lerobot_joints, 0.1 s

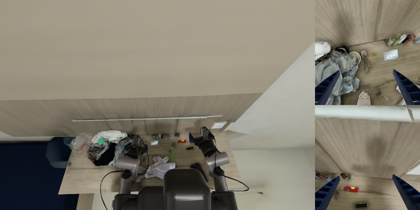R joints -6 -17 -2 -139 164 -81 97, 440 -220 252, 80 11 -59, 13 -99 -1, 102. L joints -1 13 0 -134 -167 -89 -90, 390 212 166, 62 -11 -78, -17 -99 0, 102. Camera 47 58 1360, 50 0 -87, -2 -100 -2
{"right_j1.pos": -6.3, "right_j2.pos": -17.4, "right_j3.pos": -2.2, "right_j4.pos": -138.9, "right_j5.pos": 163.6, "right_j6.pos": -81.3, "right_j7.pos": 97.0, "right_grip.pos": 100, "left_j1.pos": -1.4, "left_j2.pos": 13.1, "left_j3.pos": 0.0, "left_j4.pos": -134.5, "left_j5.pos": -166.6, "left_j6.pos": -88.6, "left_j7.pos": -89.7, "left_grip.pos": 100}

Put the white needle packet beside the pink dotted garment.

{"right_j1.pos": -6.3, "right_j2.pos": -17.4, "right_j3.pos": -2.2, "right_j4.pos": -138.9, "right_j5.pos": 163.6, "right_j6.pos": -81.3, "right_j7.pos": 97.0, "right_grip.pos": 100, "left_j1.pos": -12.8, "left_j2.pos": 19.4, "left_j3.pos": -15.6, "left_j4.pos": -121.6, "left_j5.pos": -170.8, "left_j6.pos": -88.7, "left_j7.pos": -106.4, "left_grip.pos": 100}
